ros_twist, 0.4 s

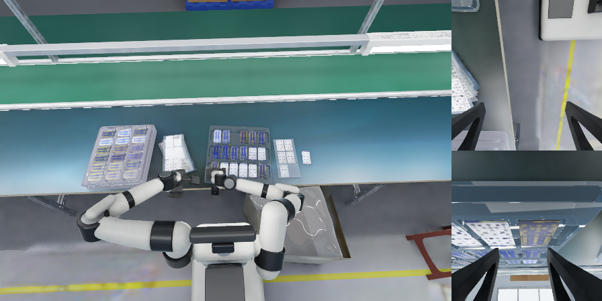R 429 34 49, 59 -4 -81, 8 100 1, 51. L 300 215 153, -1 -2 -100, -100 1 1, 89. Camera -114 -9 1264, 48 -1 -87, -3 -100 -1

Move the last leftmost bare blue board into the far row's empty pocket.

right_twist: {linear: {x: 0.008, y: 0.035, z: -0.001}, angular: {x: 0.04, y: 0.00, z: 0.00}}
right_gripper: {position: 0.051}
left_twist: {linear: {x: 0.000, y: 0.000, z: 0.000}, angular: {x: 0.00, y: 0.00, z: 0.00}}
left_gripper: {position: 0.089}
